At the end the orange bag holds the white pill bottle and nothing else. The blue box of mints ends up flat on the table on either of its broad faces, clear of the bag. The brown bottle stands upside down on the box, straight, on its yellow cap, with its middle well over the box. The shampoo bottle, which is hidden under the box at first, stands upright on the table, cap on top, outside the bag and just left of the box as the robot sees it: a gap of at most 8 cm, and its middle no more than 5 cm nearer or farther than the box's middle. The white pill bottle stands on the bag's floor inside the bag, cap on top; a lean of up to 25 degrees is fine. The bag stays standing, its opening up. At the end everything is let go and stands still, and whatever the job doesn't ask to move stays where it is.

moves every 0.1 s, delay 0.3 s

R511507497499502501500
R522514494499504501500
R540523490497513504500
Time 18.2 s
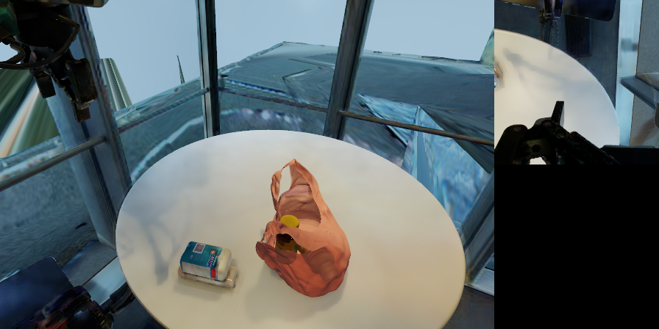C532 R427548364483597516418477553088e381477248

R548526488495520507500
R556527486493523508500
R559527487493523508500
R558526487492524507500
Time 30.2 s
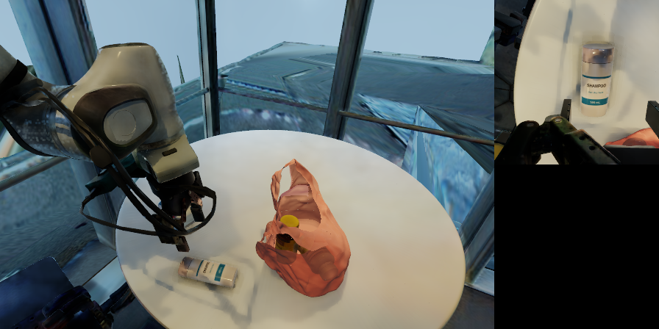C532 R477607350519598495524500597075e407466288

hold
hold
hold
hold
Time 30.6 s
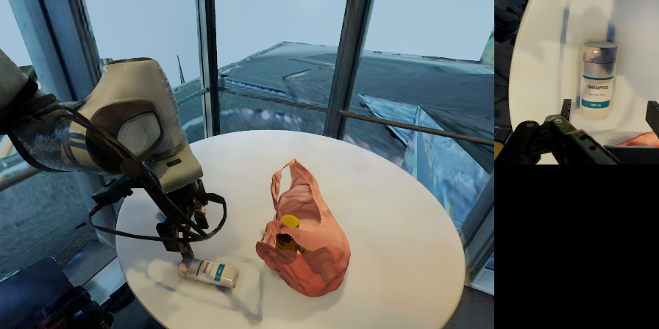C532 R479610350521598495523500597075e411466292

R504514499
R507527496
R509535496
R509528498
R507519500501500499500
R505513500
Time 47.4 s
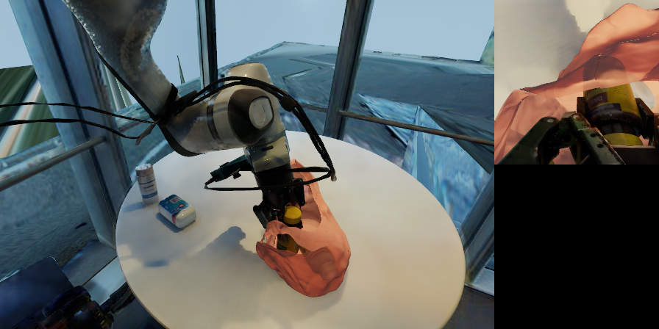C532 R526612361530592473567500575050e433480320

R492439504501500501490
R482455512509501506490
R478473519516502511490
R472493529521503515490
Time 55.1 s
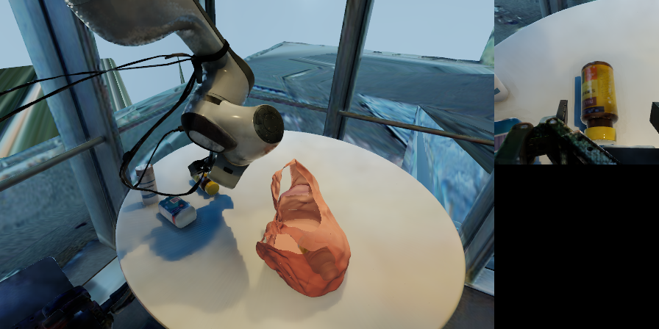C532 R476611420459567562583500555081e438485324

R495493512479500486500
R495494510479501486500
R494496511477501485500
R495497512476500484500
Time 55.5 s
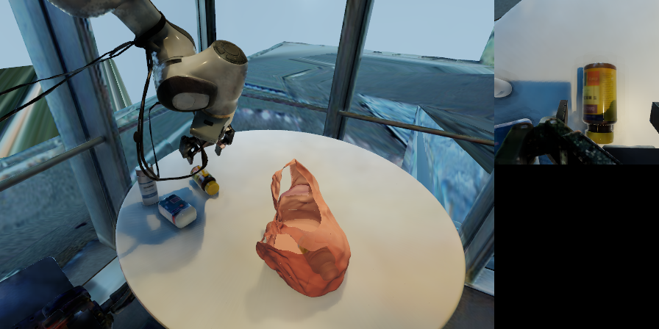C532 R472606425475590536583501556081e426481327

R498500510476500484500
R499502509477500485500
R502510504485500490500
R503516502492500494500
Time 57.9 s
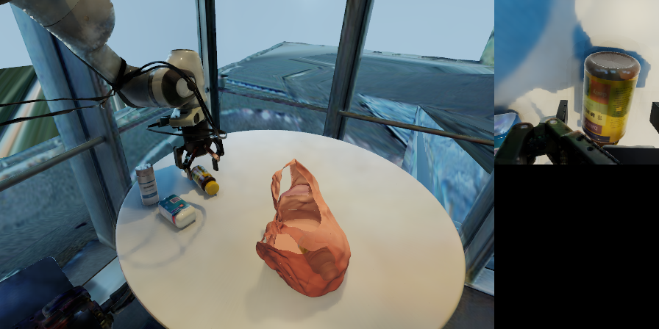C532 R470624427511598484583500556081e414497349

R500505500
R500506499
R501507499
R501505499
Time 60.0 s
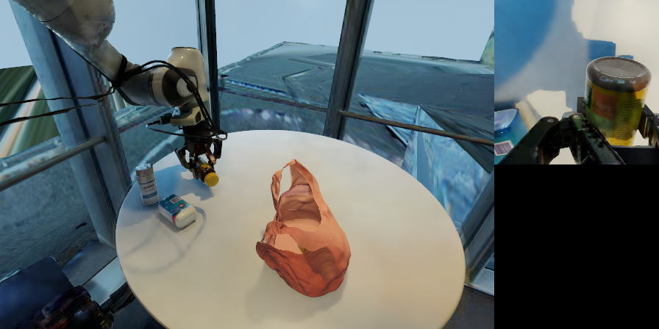C532 R471622427509599486583500556050e415495347

R488477479524500517490
R486479482523500516490
R486481480523500515490
R486482478523500515490
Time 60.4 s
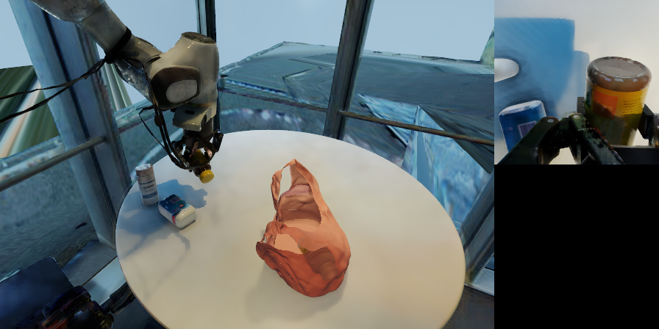C532 R468609420487598518583500556050e420480328

R485481477525500516490
R486484477525501516490
R487486477526501517490
R488492480525500516490
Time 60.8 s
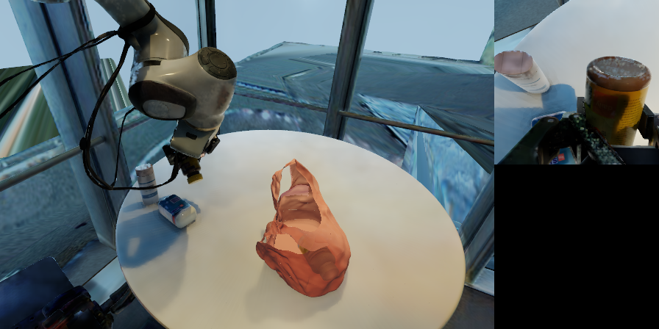C532 R462601411467582548583501556050e423473314

R491494482526500516490
R493503486523500515490
R494508489522500515490
R498515495514500509490
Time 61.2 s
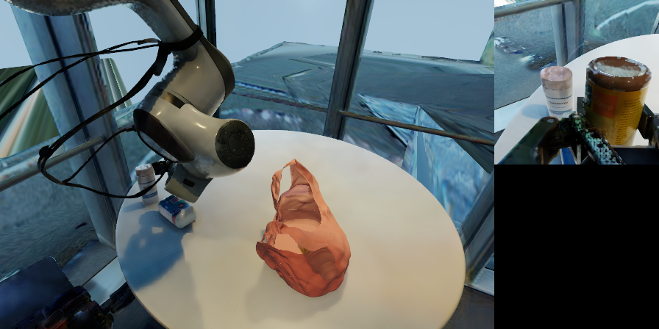C532 R457596403453554570583501555050e426472308

R501519500507500504490
R501510503
R500500504
R502497501
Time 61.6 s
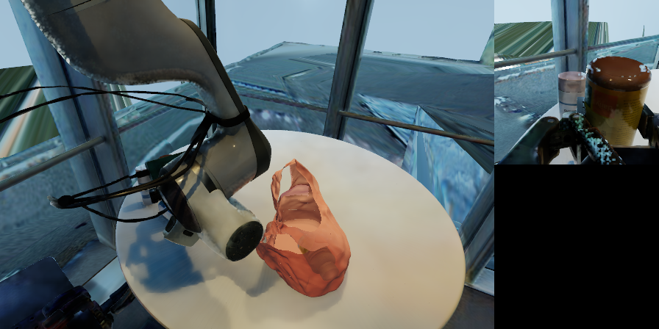C532 R454601397446522581583501556050e441481313

R501498501
R501499501
hold
hold
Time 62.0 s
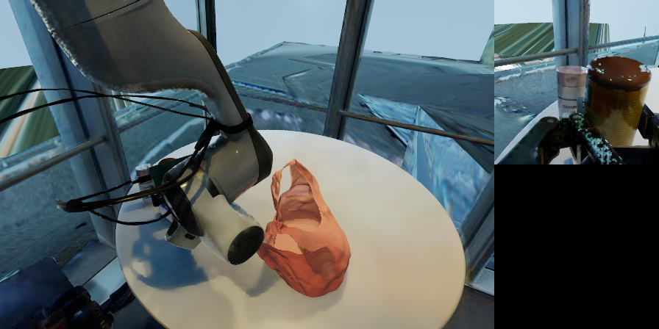C532 R454603397445521581583501556050e443483315

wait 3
R500504500
R500509500
R501512500
R501511500501501500490
R501507500
R500505500
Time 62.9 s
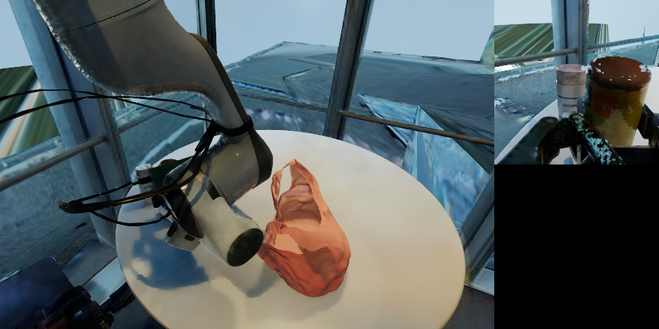C532 R454604397445521581583501556050e444483315

R500505500
R500504501
R500503501
R500503500
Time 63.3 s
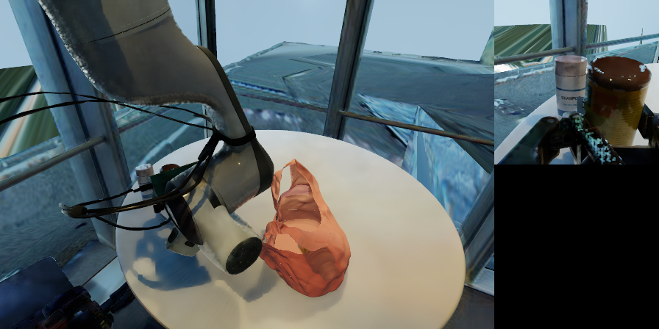C532 R455607397446520582584501555050e446485317

R500503500
R500503500
R500503500
R500503500
R500503500
R500503500
R500503500
R500503500
R500503500
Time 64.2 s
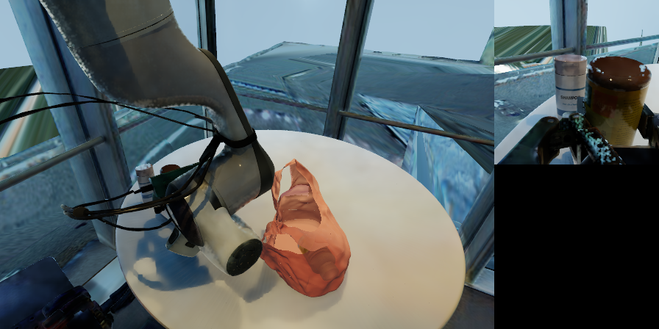C532 R455607397446520582584501555050e446486317

R500503500
R500503500
R500501500499500500522
R500500500499500500522
R500500500499500500522
R499498500500499500514
R500498500501500500506
R500498500
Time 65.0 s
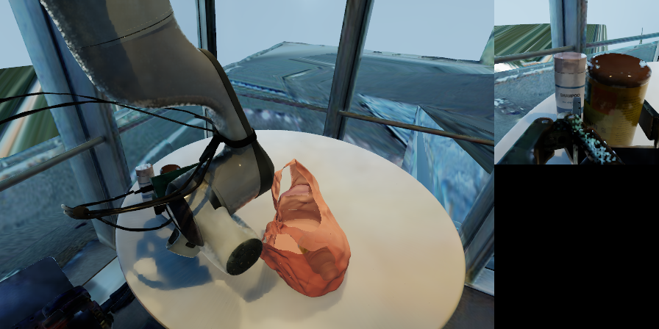C532 R455608397446521582584501555061e446486317

R499498500
hold
hold
hold
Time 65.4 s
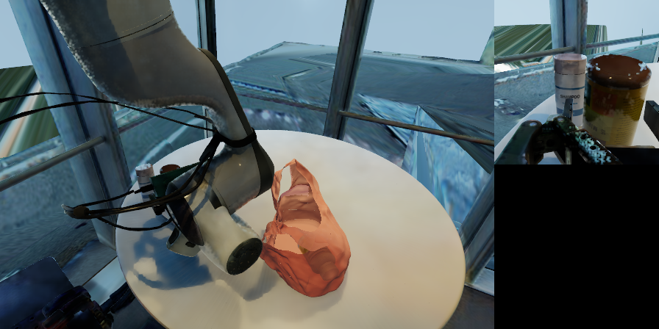C532 R455608398446520582583501555072e446486317

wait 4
R507498489
R514496479
R523491468499501497500
R527489465497502495500
R526488472492503486517
R525489479488505479517
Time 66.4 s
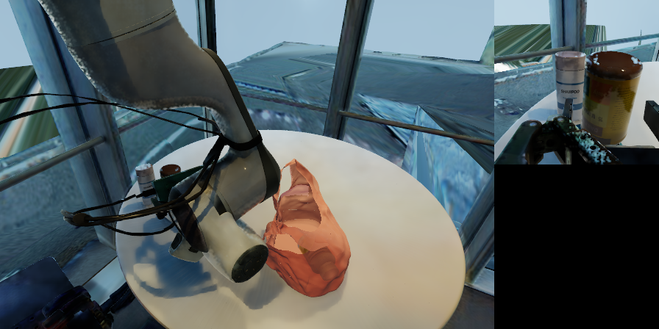C532 R459606392447521582584500554072e445484314

R523488486486506476513
R523488487486505476505
R529491487485504476500
R531490489484504477500
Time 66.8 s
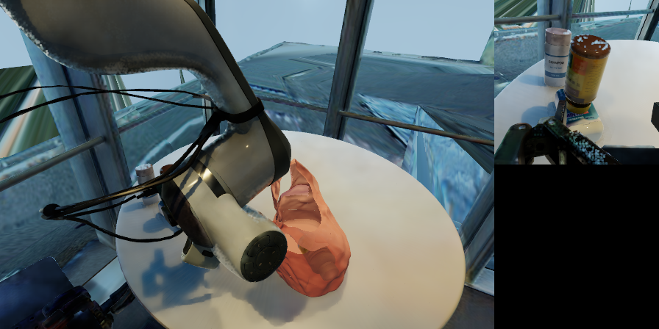C532 R471601381459541582586486550086e436476305

R530488491483503477500
R531489492483502477500
R533490492482502478500
R533491493481502479500
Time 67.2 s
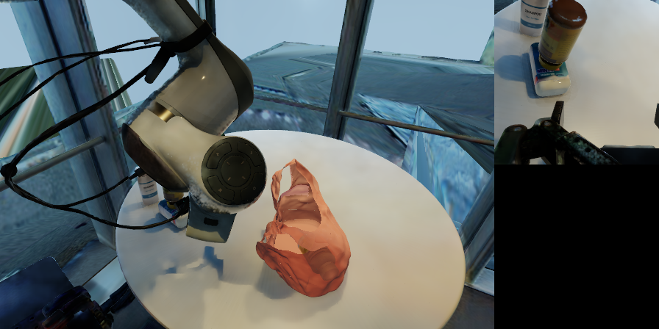C532 R483596376483567572580467550088e420468296

R531492495481501481500
R528493497483501483500
R523497495486501487500
R518499496488501490500
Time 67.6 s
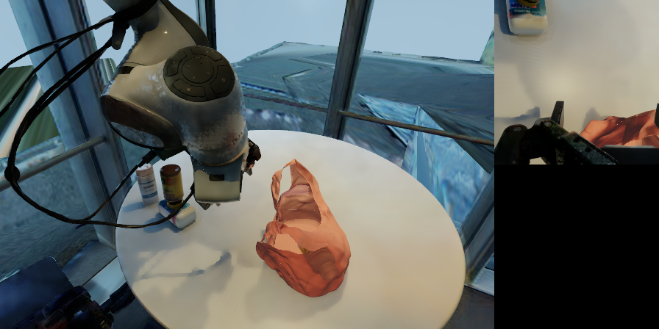C532 R495593373507583555570457557088e414467293

R514498497490500492500
R513498498491500492500
R512499499493501493500
R511500500493501494500
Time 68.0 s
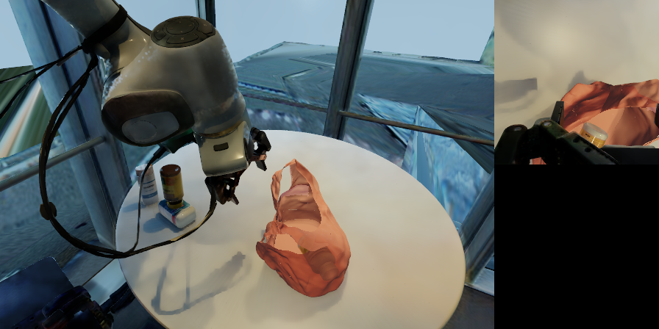C532 R505590372525590536561457566088e415467295

R511500500493500494500
R512500500492500494500
R513500499491500493500
R514500500490501492500
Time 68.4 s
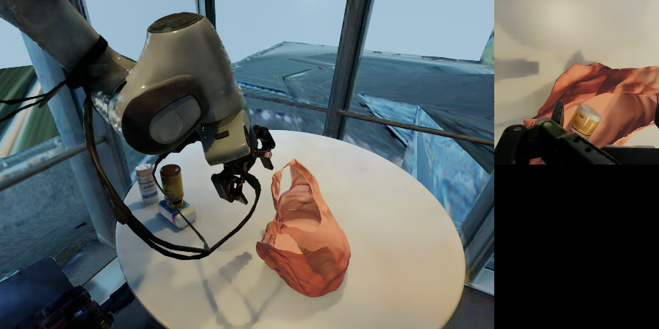C532 R509590371534591526557459571088e417467295

R518502499486501490500
R521504498483501488500
R524509498481501487500
R525513498480501487500
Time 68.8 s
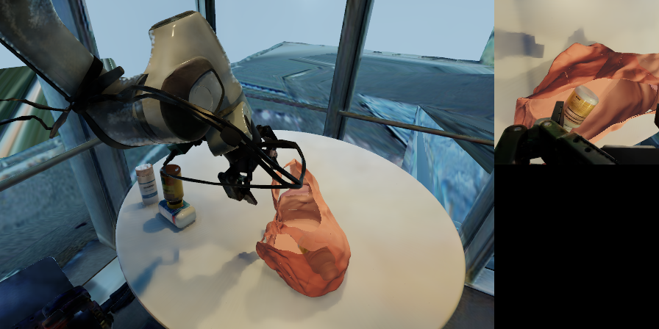C532 R514590369543590513553464577088e420468297

R522520497487501492500
R519523498495500496500
R511515496
R505503499
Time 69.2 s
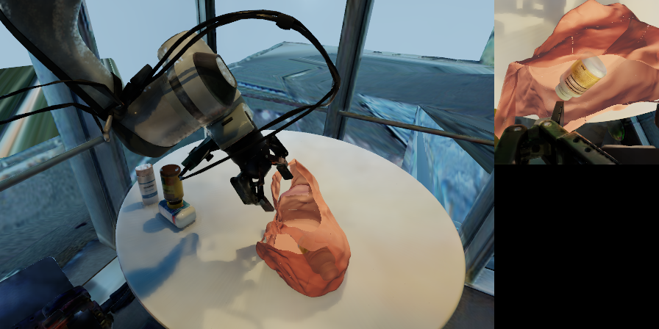C532 R522595367557582489549477584088e426471304

R499496505
R499498503
hold
hold
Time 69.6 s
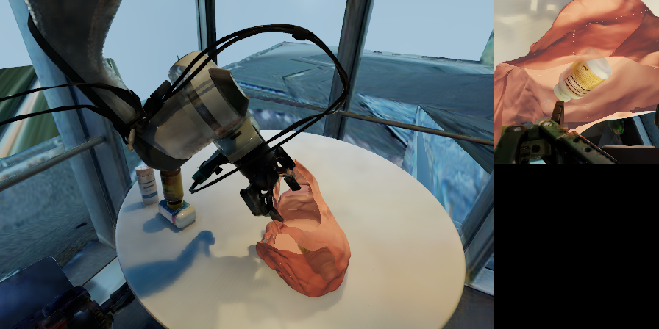C532 R526600366558580487548478585088e431474307

hold
R507514498
R513527494
R512523495
R512520496
R512519496
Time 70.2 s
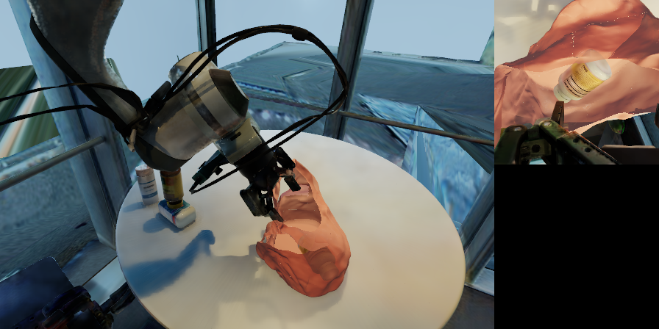C532 R527603366558580487548479585088e432475308

R510522495
R512522497501501499500
R513516497
R508514497
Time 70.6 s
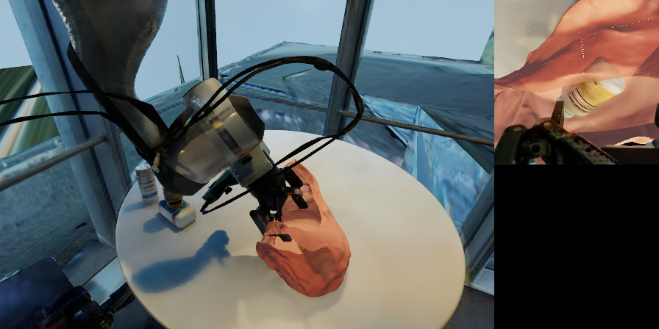C532 R531611363558580487548479585088e438479312

R509514497502502501500
R511509498504504500500
R509508497503503500500
R507510497502504501500
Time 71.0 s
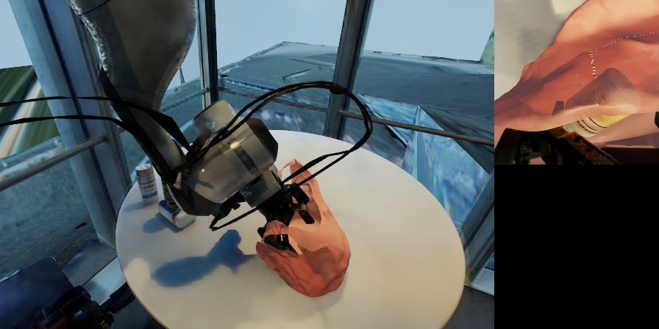C532 R535620361558580487550478584088e444484316

R507505498502505500500
R507505497502504500500
R506506497502503501500
R505505498502503501500
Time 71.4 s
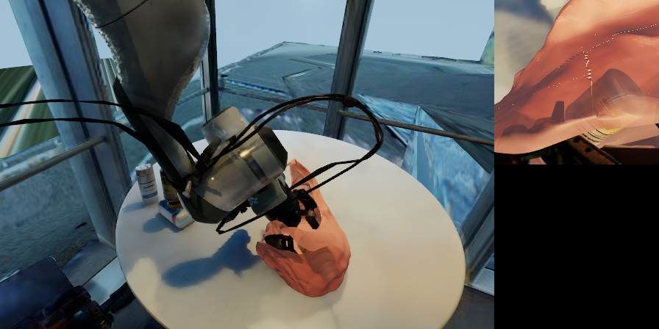C532 R539623360557581487555474579088e447487317

R506504499502503500500
R504506500
R504506499
R504504499
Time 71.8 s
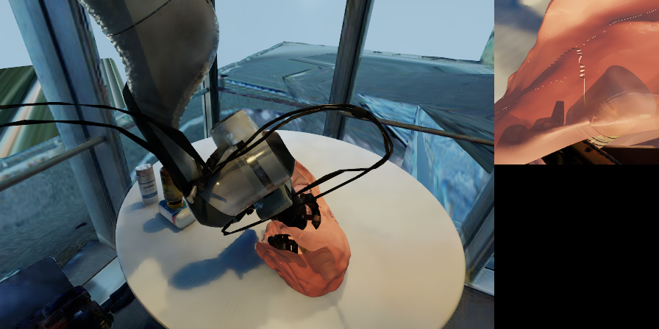C532 R541625359556582486559473576088e449488317

R503501500
hold
R501500500500500500460
R500500500500500500460
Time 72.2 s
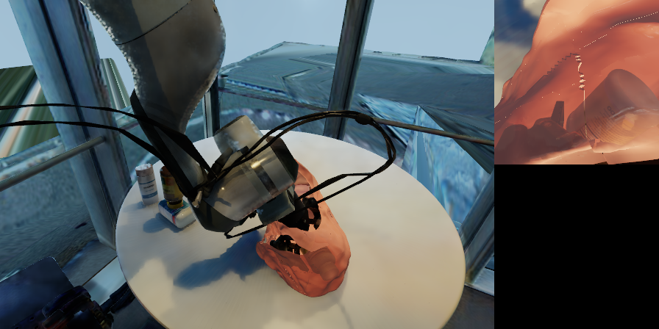C532 R542627358555582486560472575088e451490318

R500500500500500500460
R500500500500500500460
R500500500500500500460
R500500500500500500460
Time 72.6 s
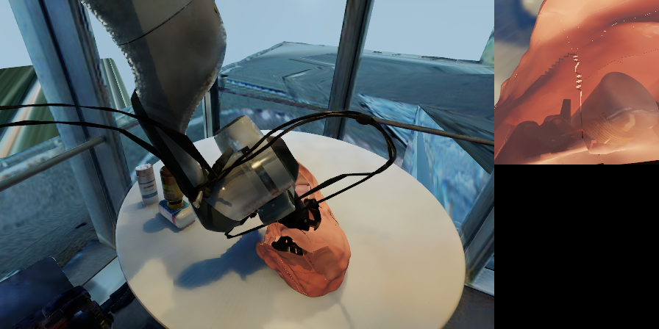C532 R542627358555582486560472575071e451490318

R500500500500500500460
hold
hold
hold
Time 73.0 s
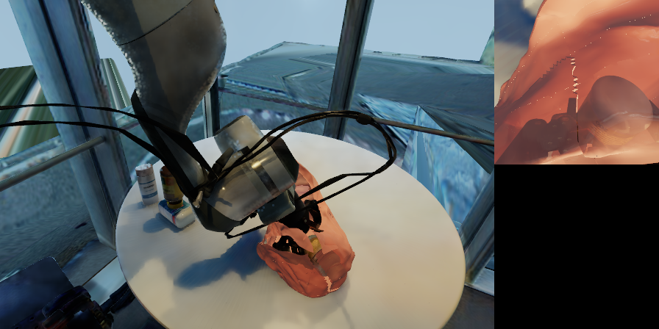C532 R542627358555582486560472575066e451490318

R496496502500498501490
R492492504499496501490
R488488504499495501490
R487488504499495501490
R492493501500497501490
R498498500
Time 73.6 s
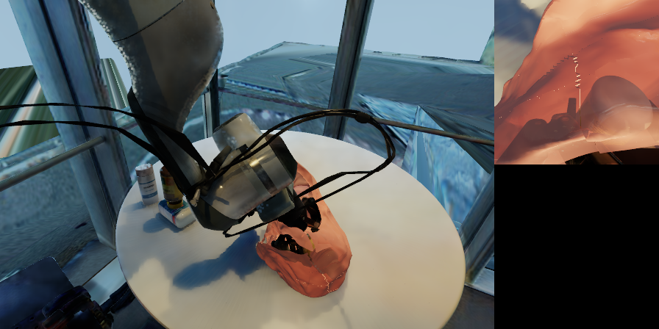C532 R541626360555582488558473577066e450489317

hold
hold
hold
hold
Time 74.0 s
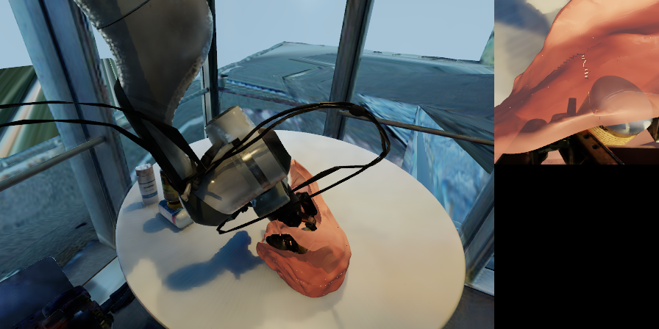C532 R538624360555583489555474579066e447486316

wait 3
R495494501500499501490
R490489502501497503490
R484483504503498507490
R483483503505499511490
R487486503507502514490
R491489503508504515490
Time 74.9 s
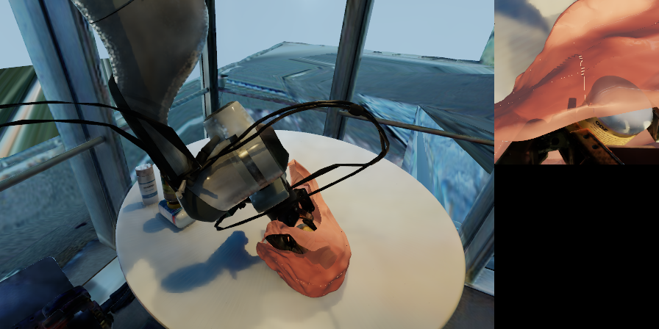C532 R537622362554584491554474580065e447485315

R493491504508505516490
R492490505508505517490
R490486506509506518490
R489483506510507519490
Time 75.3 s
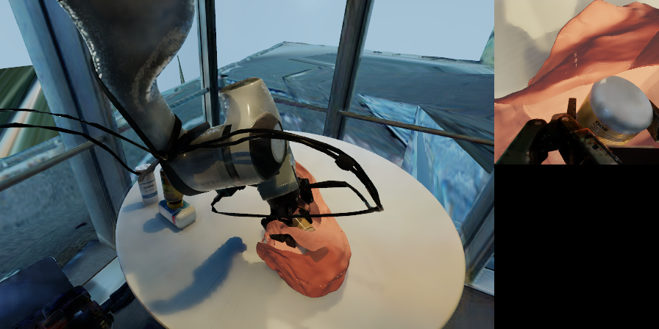C532 R532615363536593499562477575065e445481306

R485479506509505517490
R481476507507504514490
R477475506504503509490
R476475505502502505490
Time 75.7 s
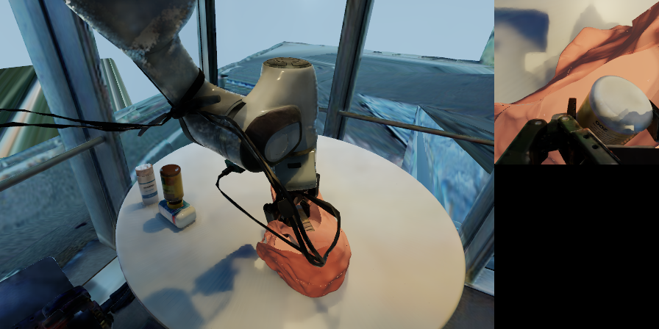C532 R528610365512599510573485566065e445479300

R476476504500501503490
R475475503
R470470505498501501490
R464467507497502500490
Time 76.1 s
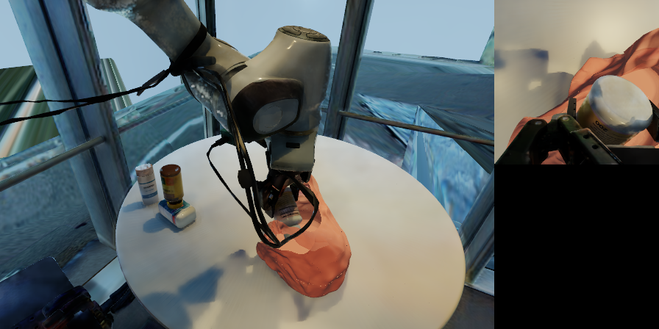C532 R521601368501599515577490563065e440475297

R463483514491503496490
R468500519485503492490
R475524525482503490490
R480532527483504490490
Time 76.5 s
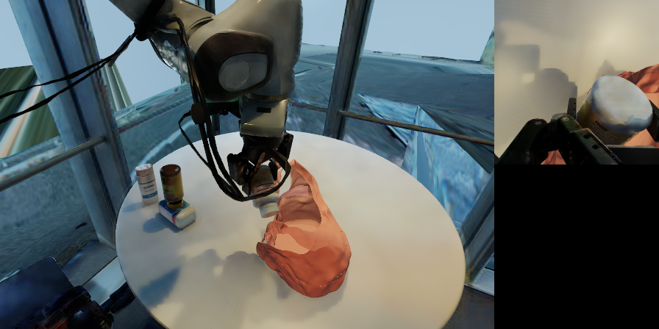C532 R507588371500599511578493562065e427470298

R485542528482504490490
R485549529481503489490
R490551525482503489490
R496548519485503490490
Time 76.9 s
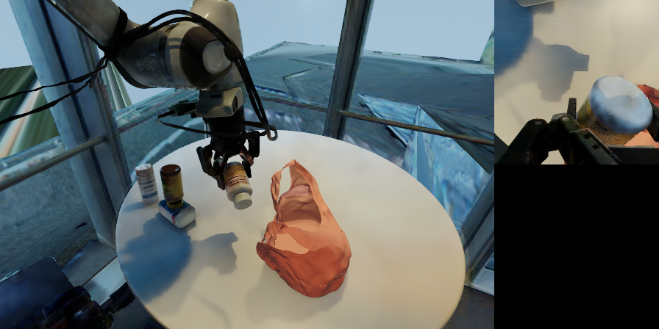C532 R496595380511599491580497560065e427471303

R502535508491502493490
R503527504496501496490
R503511499
R503502500
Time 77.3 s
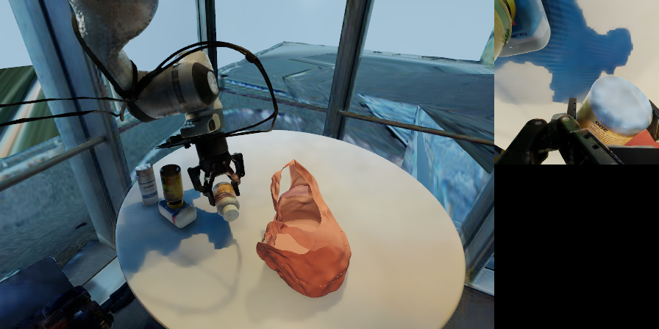C532 R490618390523591465582501557065e442486322

R502498501
hold
hold
hold
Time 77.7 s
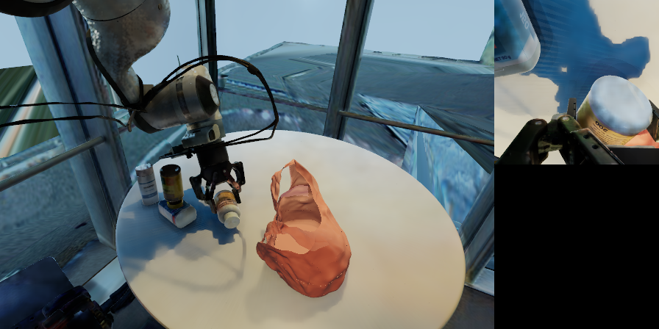C532 R490622391525589463582501557065e444490326

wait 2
R500505500
R500509500
R500512500
R501510501
R501507501
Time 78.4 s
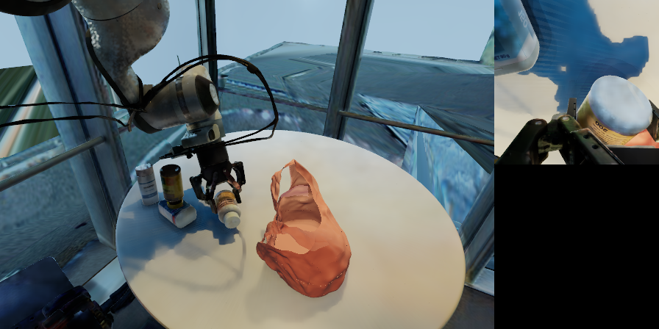C532 R490623391526589462582500557065e444490326

R500506502
R500506501
R501505501
R501503501
